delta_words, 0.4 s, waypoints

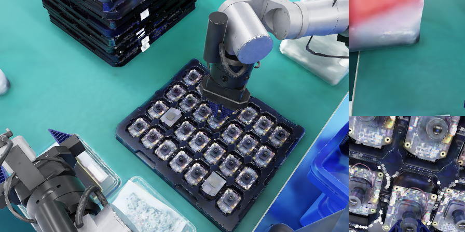R 120 653 392, -1 100 0, 90 1 -44, 14. L -288 508 230, -64 28 72, 75 1 67, 103. Camera 701, 0 86 51, 100 0 0

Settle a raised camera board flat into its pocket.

R down 19 tipaway 0 close 14
